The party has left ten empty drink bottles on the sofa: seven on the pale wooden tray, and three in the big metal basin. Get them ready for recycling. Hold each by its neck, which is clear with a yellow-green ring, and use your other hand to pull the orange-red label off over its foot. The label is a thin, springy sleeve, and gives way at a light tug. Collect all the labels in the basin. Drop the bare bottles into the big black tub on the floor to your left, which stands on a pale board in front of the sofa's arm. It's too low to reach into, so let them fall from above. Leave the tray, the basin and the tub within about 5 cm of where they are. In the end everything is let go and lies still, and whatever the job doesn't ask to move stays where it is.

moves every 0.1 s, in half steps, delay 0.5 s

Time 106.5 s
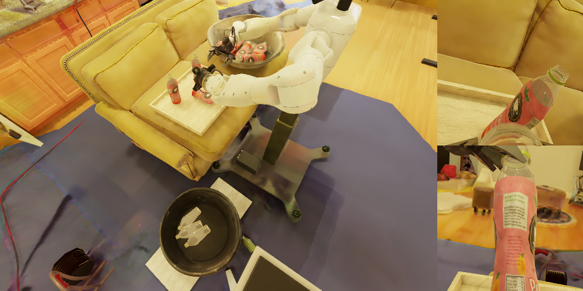C560 R491680488454509412411489545084e602653550 L472667457462534586566445551029e552599348

hold
hold
hold
hold
hold
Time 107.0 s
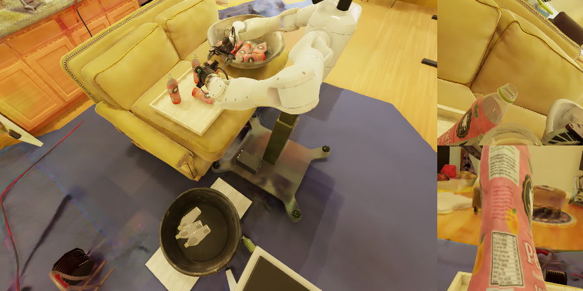C560 R491680488454509412411489545084e602653550 L475661459466523591565435541029e552599348

hold
R491502477
R485504454
R480506441
R475508441499500498500
R477508455
R484506467
R491504487499502498490
R498500497499500498490
R500500503499500498481
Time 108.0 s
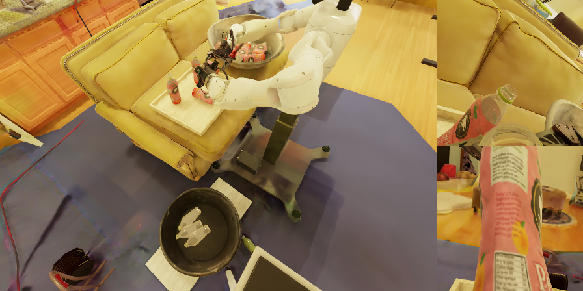C560 R486680478454509412411489545084e599654547 L475661459466523591565435540029e552599348

R498500501500500500481
R497498500500500500481
R499498498500500500481
R502498499500500500481
R500500500500500500481
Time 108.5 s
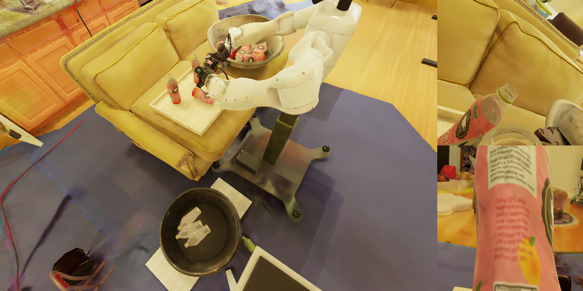C560 R485681474454509412411489545073e596655545 L475661459466523591565435540029e552599348

R500498500498500501481
R498500501498500501490
R498500501500500500490
R501502504500502500490 L497492490
R503506508 L493482480
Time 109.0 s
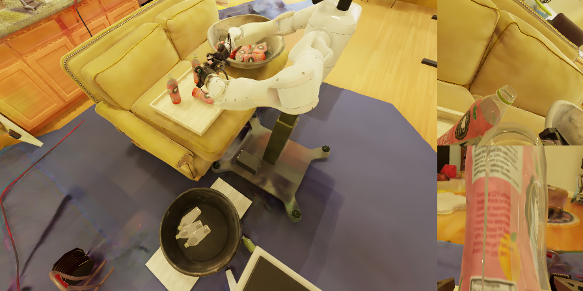C560 R485681474454509412411490545050e596655545 L475661460466522591565435540029e552599348

R504516516 L484464464
R504528529 L475450451
R505540534504502495490 L469450453501496504490
R509536526502500496481 L472450454
R509536526502502496490e508512494 L470442448
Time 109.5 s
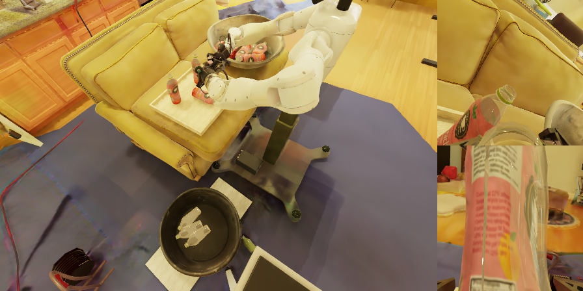C560 R485680473455508411411489544050e596655545 L476660458467523591564435540029e553598348

R508536524502502496481 L469446453499496506490
R508540529504502495490 L466444453499496506490
R510536527503502498481 L467442447
R508534524502502496481 L469446453
R521536539506504491490 L476468443495494506490
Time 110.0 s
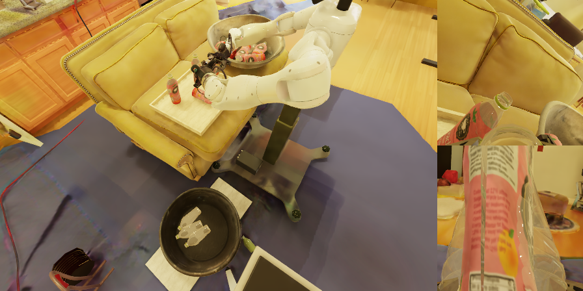C560 R486682477455507411411488544046e597656544 L473651449468524592564434539029e558592348

R533528550509504491481 L487488433487494507490
R538506546511506492481 L503516432480496507490
R542498541512508489481 L507526434476496508490
R545490539512506489485 L508530435476496508490
R546490536513506488486 L508532440477496506490
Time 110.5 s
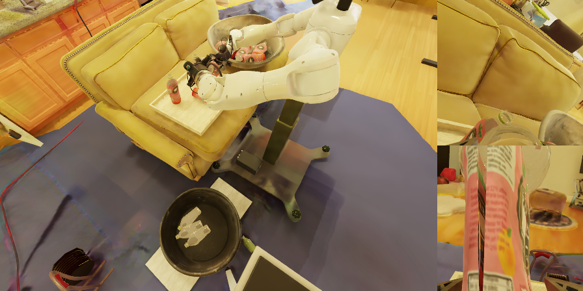C560 R487688482454509412412489545035e599657545 L468641439466524591564435541029e562588348

R542486538513508488491e561482530 L512538442476496505490
R544482540513508491491e560482526 L512538442476496505490
R544484540513508491491 L512538442477496506490
R545488539513508488490 L512540442477496506490
R544488537513510488490 L512542442476494505490
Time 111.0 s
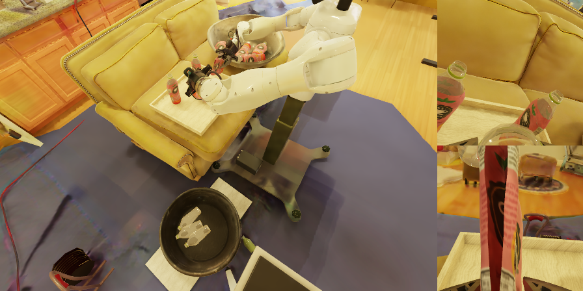C560 R497689494450522416414494550019e612653554 L468646422460538584566449555029e568581350

R542486538513510491490 L511540443476494505490
R544486540513508491490 L512540442477496506490
R544486540512510489490 L512540442477496506490
R542488541515510489490 L512542442478494504490e506478515
R544490540515510489490 L512542445478494504490e503480515
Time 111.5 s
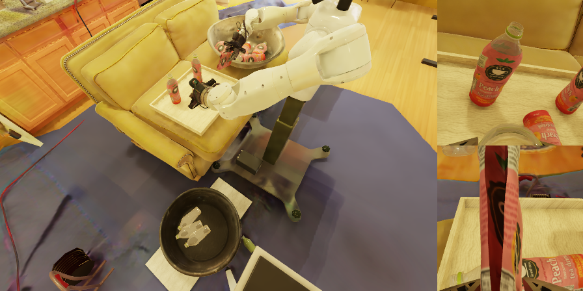C560 R509685506446539425418497558019e628645561 L471656405454553571566467568029e574575352

R542490541515510489490 L514544443476494505490
R542492541515510489490e546476499 L512542445479494505490
R542492541513512491490e545476497 L512540445479494505490
R546494541512512489490 L512542442479494505490
R545498542513512488490 L514542443479494505490
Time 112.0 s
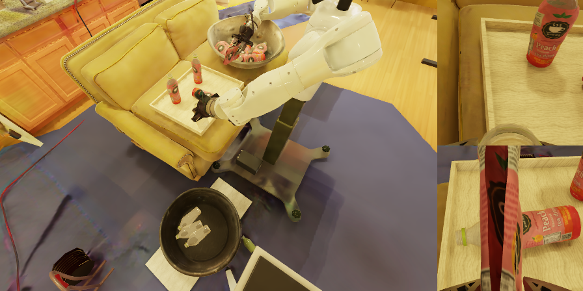C560 R520683516444552436424498564019e640636564 L473666390448564556564486576029e576571355

R542498541515510489490 L514542443478494504490
R543498543515512489490 L512540445478494504490
R544500545515512489490 L511540443479494505490
R545502542515512489490 L512542445481494504490
R543504543515512489490 L513544446481494504490
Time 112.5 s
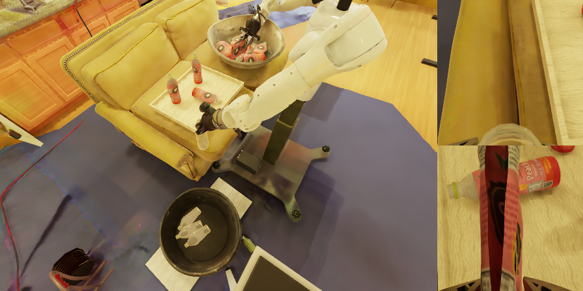C560 R531681527444565449431497572019e651628564 L475677376441570540560505580029e576569357

R542506541515512489490 L510544446481494504490
R543510543515514489490 L512544445481492504490
R543514543515514489490 L510542446481492504490
R542518541515514489490 L510542446481494504490
R542526538515512489490 L510544446481494504490
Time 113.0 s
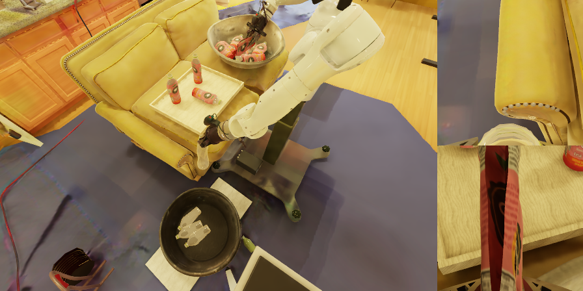C560 R542682538446576464438494578019e660620562 L476687360435573522554524580029e573570357

R542530538513512488490 L508542440481492504490
R526522523507508493490 L507526465490496503490
R519524516508508494490 L505522469491496501490
R522530516510508493490 L503522463488496504490
R523530515507508493490 L508526463487496502490
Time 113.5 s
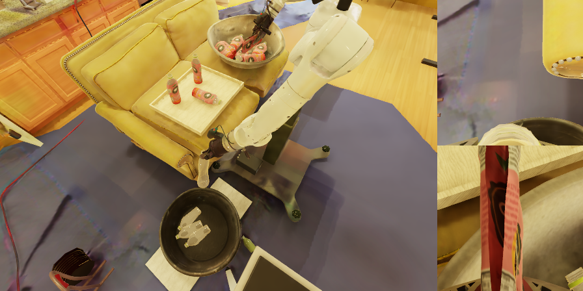C560 R553685549450584481447488584019e667614559 L478697346431572505548541578029e568573355

R514518509504506495490 L506516478493498500490
R509518506504504495490 L503512483494498499490
R507520503505504496490 L502512479494498502490
R506522501505504496490 L503514480494498502490
R504520499 L504512482496498501490
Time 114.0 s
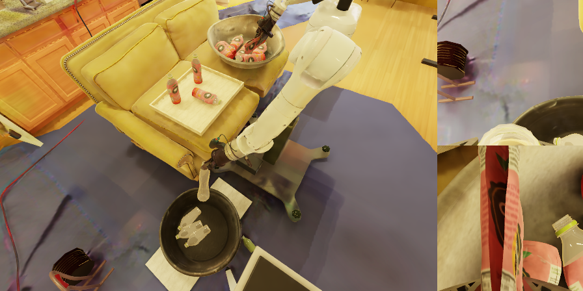C560 R558691554454588492453484587019e669611557 L479703337429570494543550575029e564578353

R503516500502502496490 L502510486496498501490
R505516504502504496490 L501510484
R504516502503504498490 L502510486494498499490
R504516499 L502508486
R503510498 L501506494
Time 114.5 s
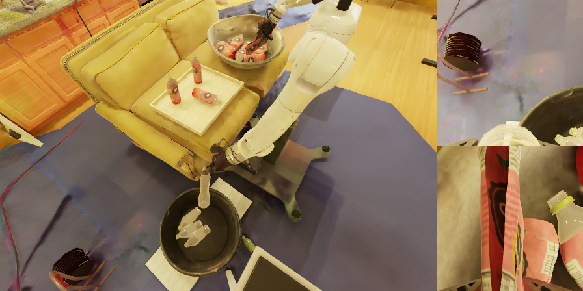C560 R560695555456590496456482588019e669612558 L479706333428568490541554573029e562581352

R502506499
hold
hold
hold
hold
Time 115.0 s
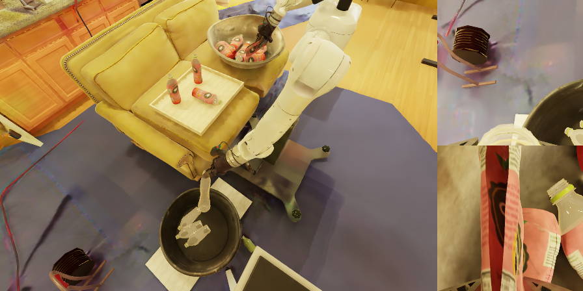C560 R560697556458591500458481589019e668613558 L479708330428568486540557572029e561583351

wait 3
R501502502502500499540 L500500500500500500528
R500506500502500499540 L500500500500500500528
R500504500500500500540 L500498517503502500519
R502502499500500500536 L498498536504504502500
R503484500500498503523 L495494558508506504500
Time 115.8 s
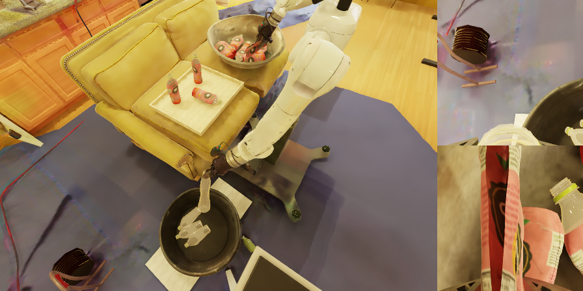C560 R560698556458591499458481589019e668613558 L479708330428568486540557572029e561583351

R506468498497496507510 L493490569511508505500
R501452494498494511500 L491488573512508503500
R497448490499494513500 L491488573511508502500
R489452481499492516500 L490488576511508502500
R482458476499492516500 L492488575510508503500
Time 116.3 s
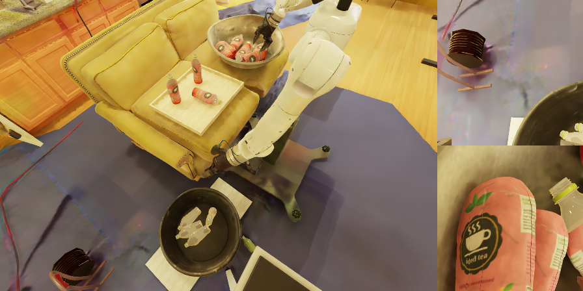C560 R560698556457590499457481588083e669612558 L479708336427568490541555573055e561582351

R480472475498494511500 L491488573510508503500
R478480476499496508500 L491488573511508502500
R476484478499496508500 L491486573511508502500
R477486475498494511500e497496502 L491486573510508500500
R477490475498494511500e497496502 L491484573508508501500
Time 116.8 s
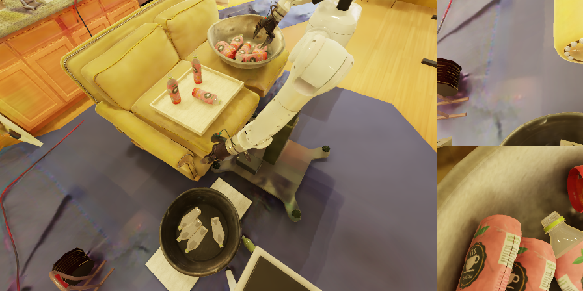C560 R558687553447585495455477586084e674606554 L478706354426567502546549574055e562581351

R480494475499496508500 L491484573508508501500e494496505
R477494475499496508500 L492484575508508501500e491498504
R476496473499494508500 L494486573510510500500
R476498473499494508500 L494488573510510500500
R477498475497494510500 L493486572509508499500
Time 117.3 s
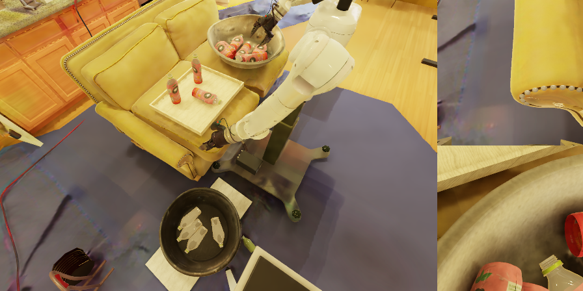C560 R553683547440580491453474585084e674606554 L476704371426566513551543575055e562581351

R477500475497496510500 L493484576509508499500
R478500476499496508500 L493482576510510500500
R477500472499494508500 L493484576510510500500
R477500475499494508500 L492484575507510500500
R477502475496496508500 L492482575507510500500
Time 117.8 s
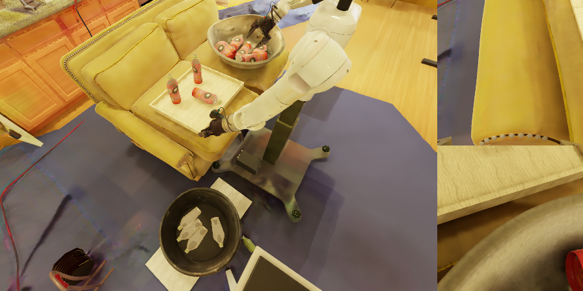C560 R547682542435575488452471583084e672608555 L475701387427565522556538574055e561582351

R475500476496496508500 L492482575509510499500
R476502478499496508500 L492482575509508499500
R476502478499496508500 L492480575509508499500
R477502475499496508500 L494478573507510500500
R476500478497496510500 L494478573507510500500
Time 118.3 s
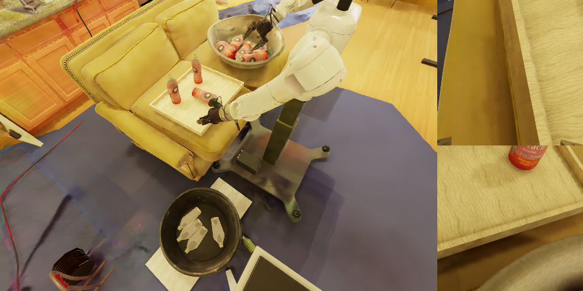C560 R540681535429568484452469582084e669612558 L473698406430564533563532571055e560585350

R476502478497496510500 L492480575508510497500
R476504480499496508500 L492480575508510497500
R476502478497496507500 L490478571506510498500
R476502478496496508500 L491478570506510498500
R476502478497496510500 L489476570506510498500
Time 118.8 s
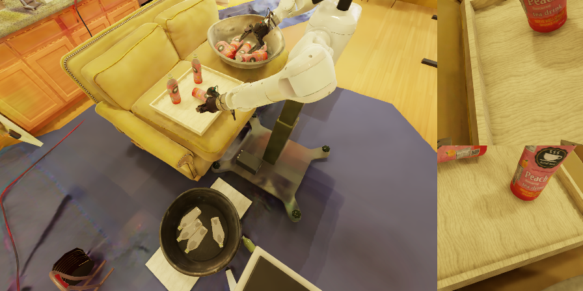C560 R534681530424562480451466581084e666616560 L472695422434563541568526569055e557589349

R478504479499498508500 L489476570506510498500
R476502478499498508500 L489476570506510498500
R475502476497496510500 L489476570506510498500
R475502479497496510500 L487476568506510498500
R476504480497496507500 L487476568506510498500
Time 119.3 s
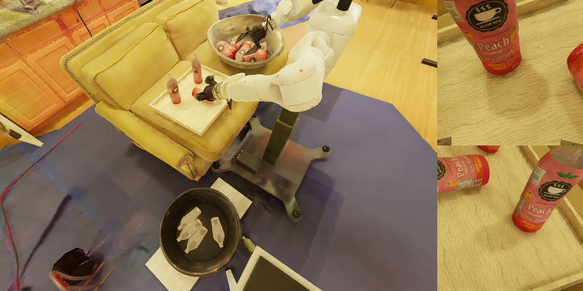C560 R527681524420555476451464580084e661622561 L471691442441563551576519563055e552599349

R476502480497496507500 L487476568506510498500
R475502479497496510500 L487476568505510496500
R475504479497498510500e485536496 L489476567505508496500
R478504479496498508500e485538496 L487474568505508496500
R474500481497498510500 L487476568505510496500
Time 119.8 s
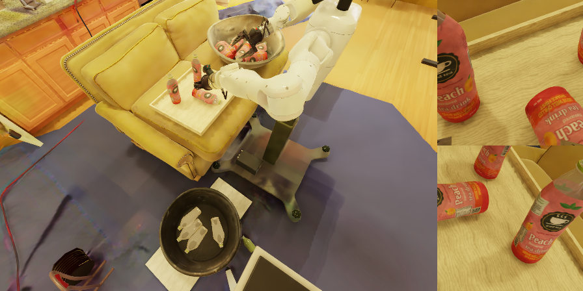C560 R521681518417548472452462579084e657628562 L470687459449562559582514556055e545611351

R473500483499498508500 L486474567505510496500
R475502479499496508500 L485476565505510496500e469562547
R475502479497496510500 L486476567505510496500e470558551
R486504491 L490484537
R487504492498500504500 L489486533502504499500
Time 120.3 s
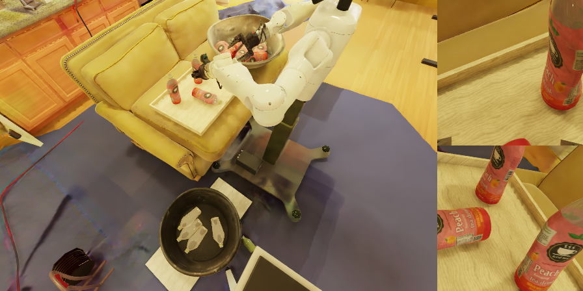C560 R514682513414539469453460579084e652636562 L468683477457562566587508548055e537625357

R484502492499498506500 L490490537500506497500
R483504487 L493488542502506496500
R491504494 L492494520
R493500493500498503500 L494496519502502499500
R492500496 L494500519500504497500
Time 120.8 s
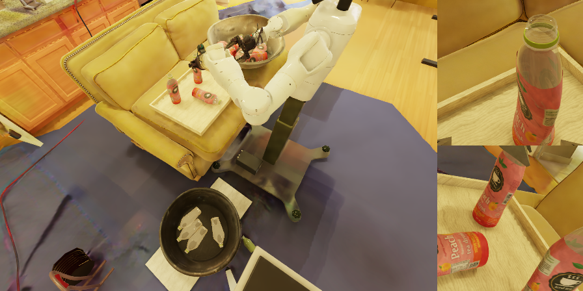C560 R510682509412534466454458578084e648641562 L467680489464561571590504543055e531636366

R492504496500500503500 L494498519e486492518
R492504496 L493498515500502500500e487488512
R492502496498498501500 L495498513
R493502497500498503500 L495500513499502498500
R494500499 L496498515500504497500
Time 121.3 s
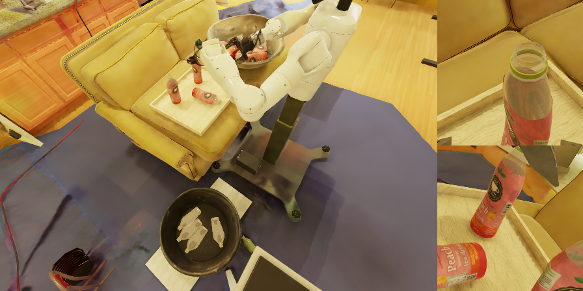C560 R506682507412530464454458578084e645644561 L466678498469561573592501538055e527639373

R495502496 L495496513
L496498505
L498496501
hold
hold
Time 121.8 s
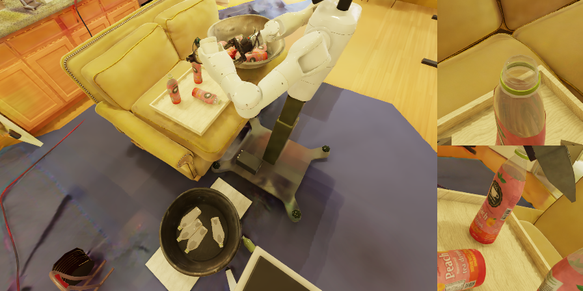C560 R505683506411528464454457578084e644646560 L465679502472561574593500536055e524639376

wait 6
L492512520
L488522541
L487530551
L481530548
L479532547
L483532549
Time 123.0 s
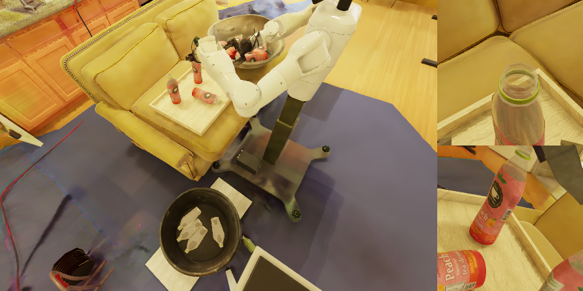C560 R504683506411528464454457578084e643646560 L463679503471561574593500536055e523640380

L485526538
L488518528
L493510515500500500490
L500502507500500500490
L500500503500500500481
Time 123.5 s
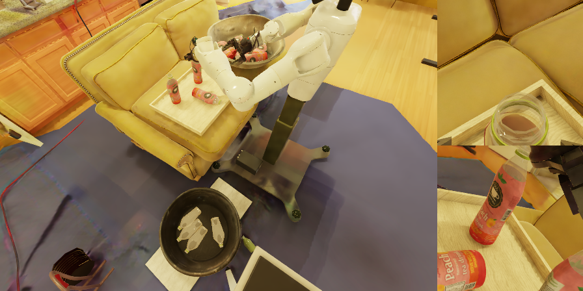C560 R504683506411528464454457578084e643646560 L460685515472561574593500536055e520643389

L500500503500500500481
L502500503500500500481
L504500502500500500481
L502500503500500500481e498492497
L502500503502502499481e498492497
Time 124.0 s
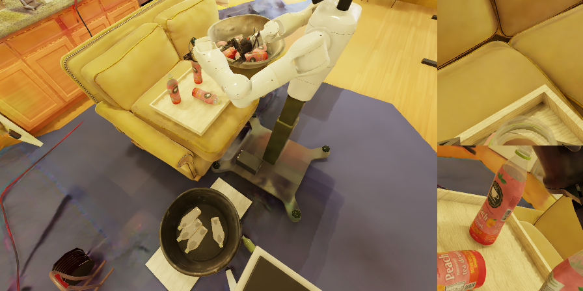C560 R504683506411528464454457578084e643646560 L458689519472561574593500536040e519644395

L499500498500500500490
L495500496500498500490
L503480493503500498490
L509458489508502497490
L516450471519506492490
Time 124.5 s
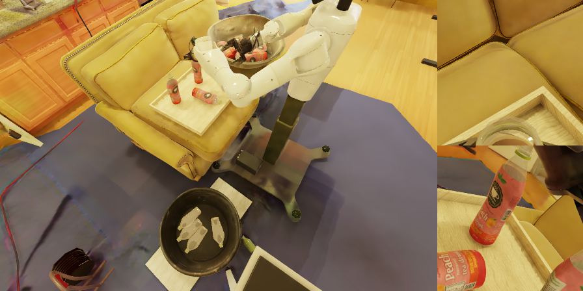C560 R504683506411528464454457578084e643646560 L459689520473561574594499535029e519644395

L528458457527508486490
L528482446529508482490
L532490452530510481490
L530498449530508481490
L526500444530506481490
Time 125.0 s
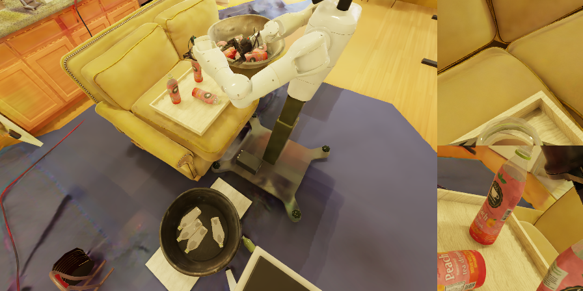C560 R504683506411528464454457578084e643646560 L460682517476557578594494533029e520643390

L528502443530506481490
L530500442530506481490
L528496440529506479490
L525492442526506481490
L513496463517502490490
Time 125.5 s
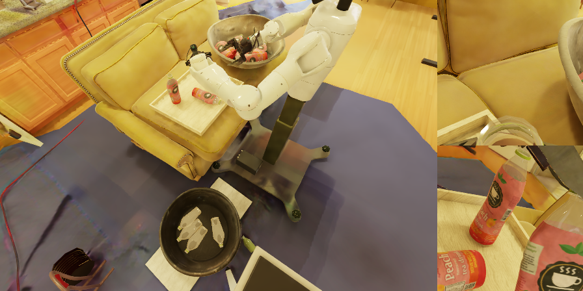C560 R504683506411528464454457578084e643646560 L468678504490536593593471521029e527642375

L513482466519502489490
L522458459527504483490
L512458465522502486490
L504462485517502490490
L499474496511502495490
